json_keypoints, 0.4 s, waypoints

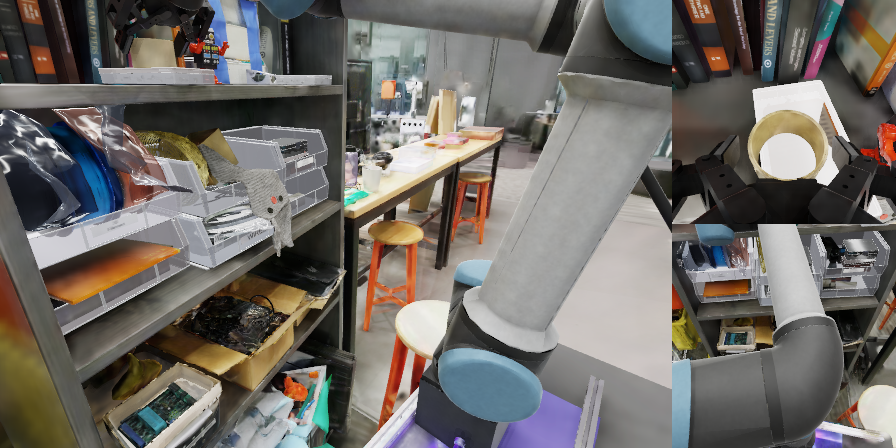R 487 287 823, 76 13 -64, 17 -99 0, 81. Camera -145 532 769, 63 -68 -38, -73 -68 0
{"arm": {"points": [396.5, 271.6, 900.1, 478.5, 337.4, 823.3, 495.8, 237.4, 823.0]}}

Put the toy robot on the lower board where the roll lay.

{"arm": {"points": [352.0, 261.0, 941.7, 434.6, 326.0, 864.7, 450.9, 225.8, 864.5]}}
